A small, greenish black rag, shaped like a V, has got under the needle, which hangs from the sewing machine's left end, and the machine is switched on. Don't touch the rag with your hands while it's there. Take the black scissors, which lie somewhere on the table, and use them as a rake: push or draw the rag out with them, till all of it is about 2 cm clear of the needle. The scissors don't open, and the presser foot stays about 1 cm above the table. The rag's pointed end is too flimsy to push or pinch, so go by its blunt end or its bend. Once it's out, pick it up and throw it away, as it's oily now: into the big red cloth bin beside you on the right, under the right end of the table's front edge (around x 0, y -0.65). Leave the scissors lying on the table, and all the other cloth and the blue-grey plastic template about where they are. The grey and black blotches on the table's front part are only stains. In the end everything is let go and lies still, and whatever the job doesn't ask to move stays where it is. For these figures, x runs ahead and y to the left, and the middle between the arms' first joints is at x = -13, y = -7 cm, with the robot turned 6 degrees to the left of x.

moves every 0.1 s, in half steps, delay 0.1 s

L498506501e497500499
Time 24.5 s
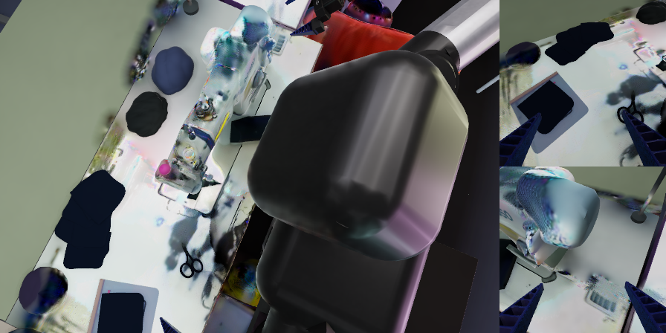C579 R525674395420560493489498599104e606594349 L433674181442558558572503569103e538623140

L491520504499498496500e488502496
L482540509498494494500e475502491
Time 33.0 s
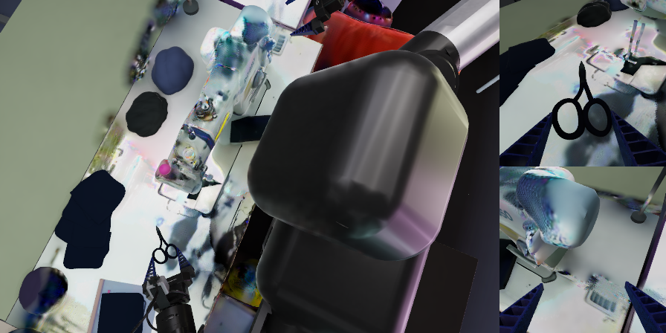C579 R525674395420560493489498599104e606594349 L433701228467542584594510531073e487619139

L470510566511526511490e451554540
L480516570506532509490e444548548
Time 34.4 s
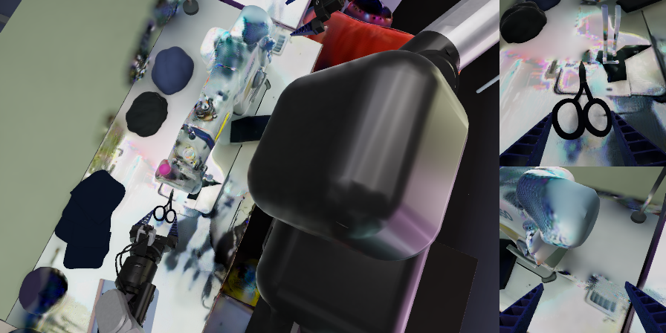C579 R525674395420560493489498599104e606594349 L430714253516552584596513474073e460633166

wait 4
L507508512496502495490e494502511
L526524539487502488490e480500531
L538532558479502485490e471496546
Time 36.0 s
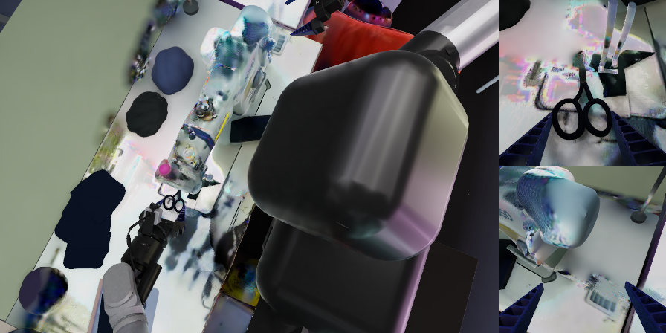C579 R525674395420560493489498599104e606594349 L435719262521561577596501473073e456632173

L503508503
L501508502
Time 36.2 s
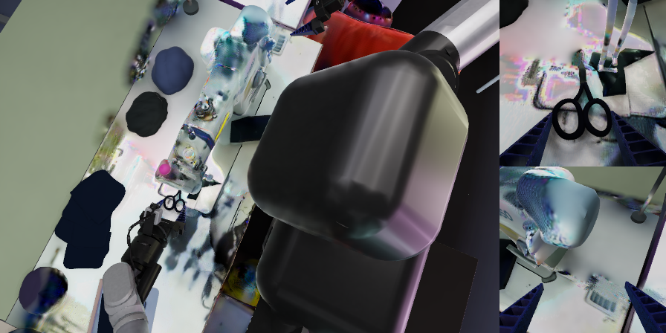C579 R525674395420560493489498599104e606594349 L435720262522561576596500472073e456632174

L502506499
L503506501
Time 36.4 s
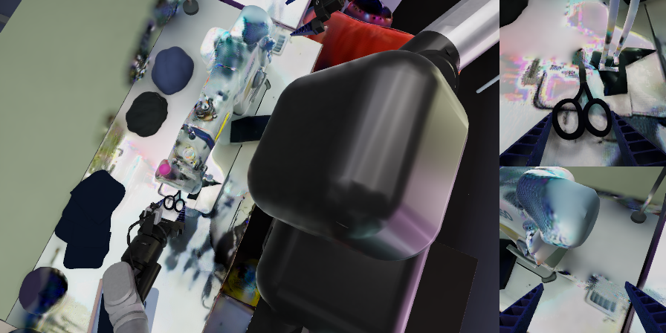C579 R525674395420560493489498599104e606594349 L435721262522561576596500472073e456633174

L501506502
L503508501
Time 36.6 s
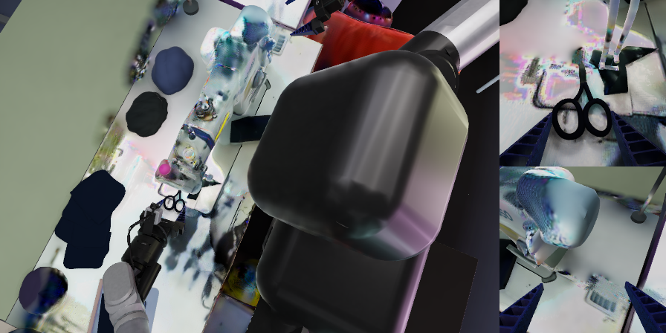C579 R525674395420560493489498599104e606594349 L435721262522561576596500472073e456633174

L503506501
L503506501
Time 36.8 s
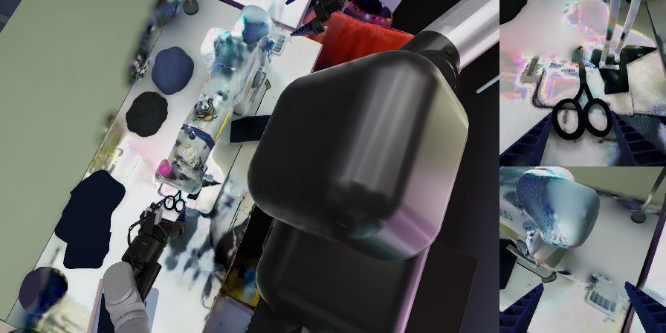C579 R525674395420560493489498599104e606594349 L435722262522561576596500472073e456633175

L502510499
L504512499
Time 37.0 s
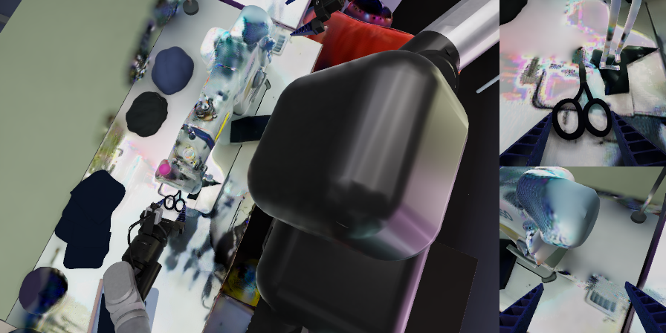C579 R525674395420560493489498599104e606594349 L435722263522560577596500472073e456634175

L500500500
L500500500
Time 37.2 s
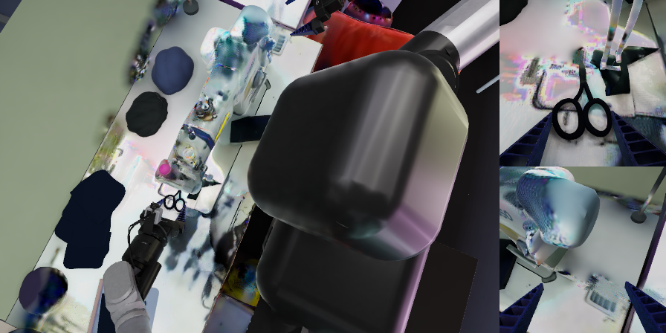C579 R525674395420560493489498599104e606594349 L435722263522560577596500472073e456634175

hold
hold
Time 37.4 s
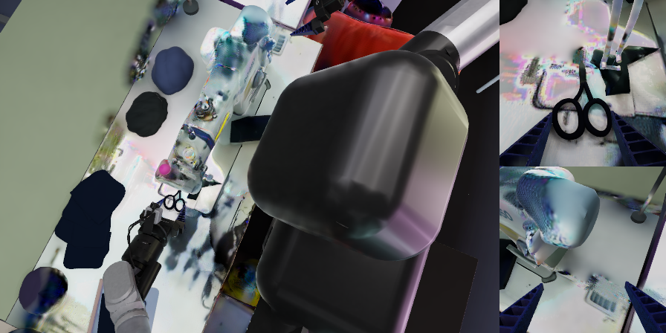C579 R525674395420560493489498599104e606594349 L435722263522560576596500472073e456634175

hold
L511500496500494500490
L522500491500490500490
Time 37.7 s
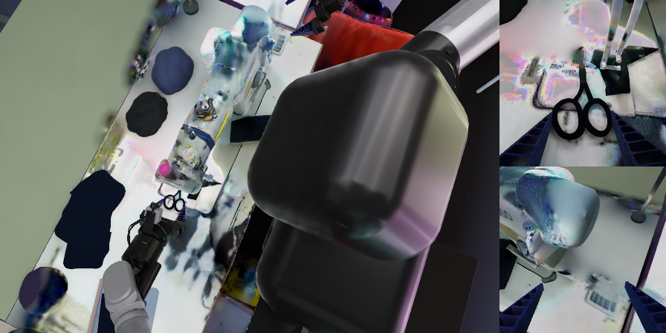C579 R525674395420560493489498599104e606594349 L435722263520561577597501474073e456633174

L532500488498490501490
L531500490498488501490
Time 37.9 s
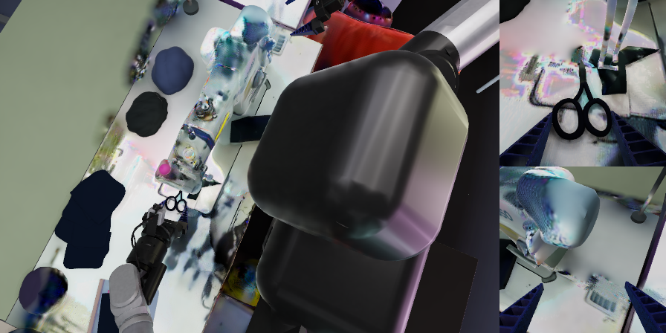C579 R525674395420560493489498599104e606594349 L438722261517561577598501478073e457632170

L533500491499490498490
L534500493499490498490
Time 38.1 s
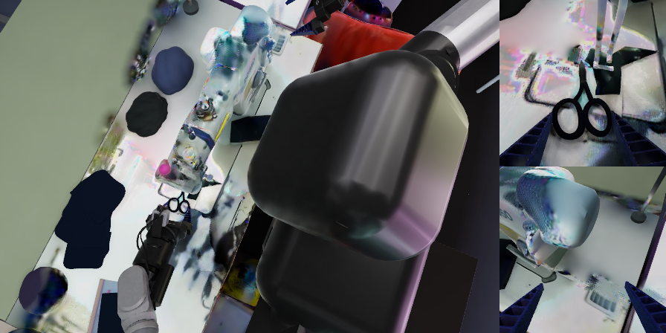C579 R525674395420560493489498599104e606594349 L441722260513562578598501482073e459631167

L533500496500490500490
L535500497500492500490
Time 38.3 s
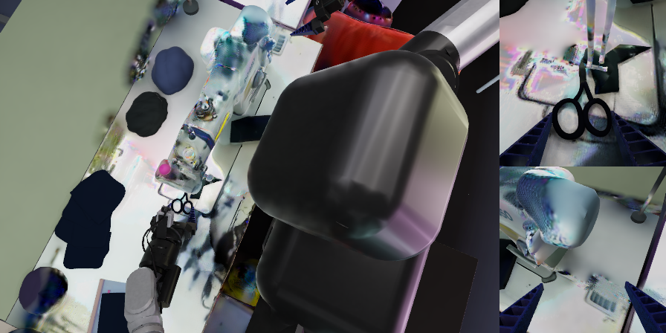C579 R525674395420560493489498599104e606594349 L443722260510562578599501486073e460630165

L533500498499488498490
L532500498501486497490
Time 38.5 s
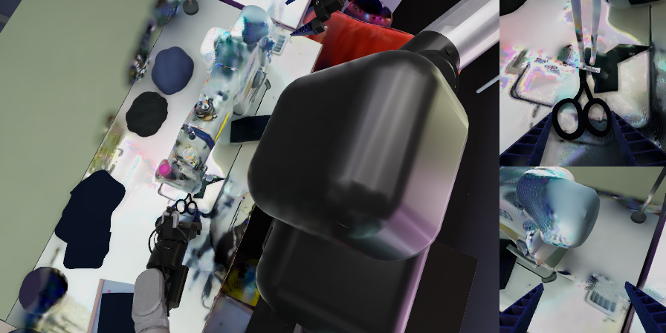C579 R525674395420560493489498599104e606594349 L446722260506562578600501491073e461629163

L533500498501488497490
L532500498500486500490
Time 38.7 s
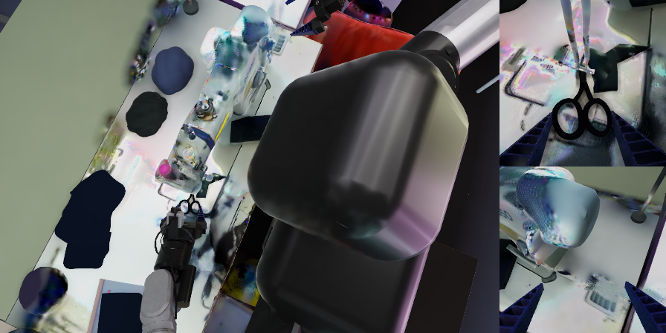C579 R525674395420560493489498599104e606594349 L449722259503562579600501496073e462629161

L532500498500486500490
L536500499501486497490
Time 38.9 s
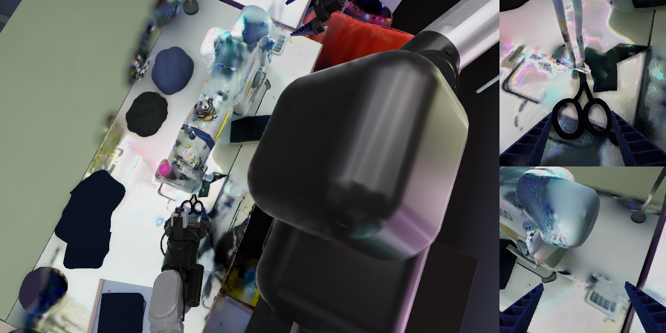C579 R525674395420560493489498599104e606594349 L452722259498562579600502502073e463629159

L532500500499484498490
L533500502499484498490
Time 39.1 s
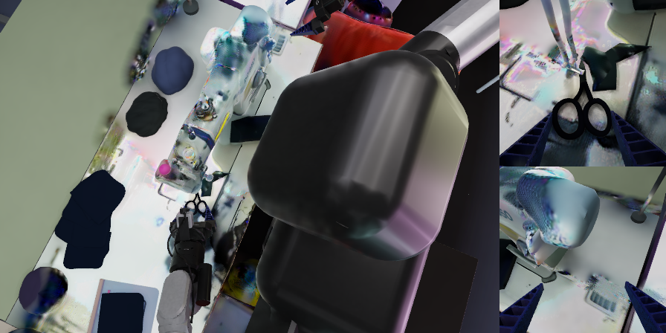C579 R525674395420560493489498599104e606594349 L454722259493562578600501508073e464629158

L534500504501486497490
L534500504501484497490
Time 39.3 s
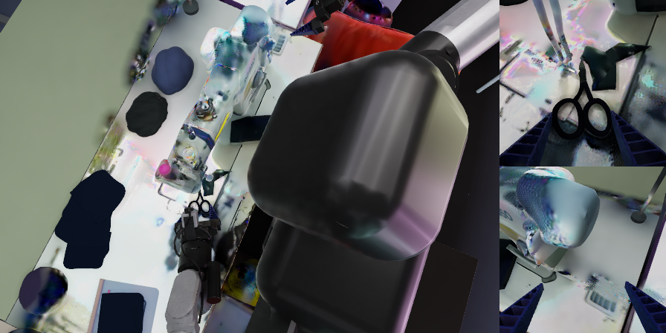C579 R525674395420560493489498599104e606594349 L457722259488562578599501514073e465630158

L533500507502484499490
L533500508502486499490
